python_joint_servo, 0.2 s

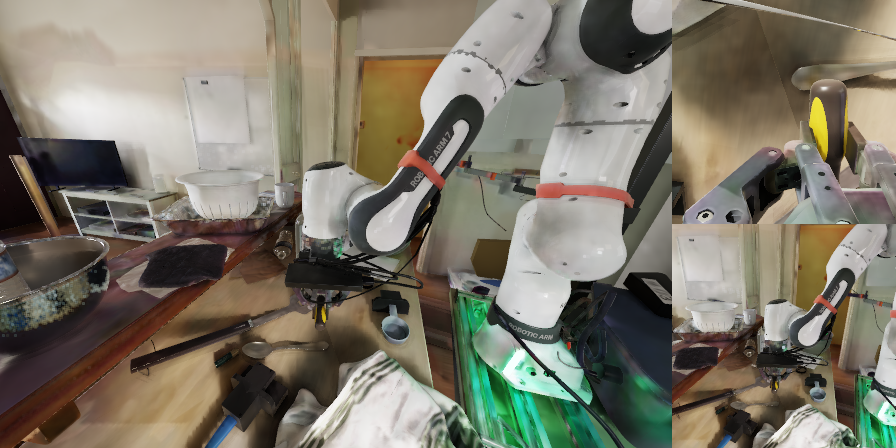R joints -5 2 26 -145 -4 148 92, 433 172 77, 2 0 -100, 93 37 2, 27. Camera 255 544 473, 35 -86 -38, -92 -39 4
arm.servo_j([-0.083, 0.038, 0.456, -2.526, -0.065, 2.577, 1.614])
arm.gripper.move(0.027)

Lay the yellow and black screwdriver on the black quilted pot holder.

arm.servo_j([-0.072, -0.035, 0.459, -2.355, -0.017, 2.335, 1.428])
arm.gripper.move(0.000)
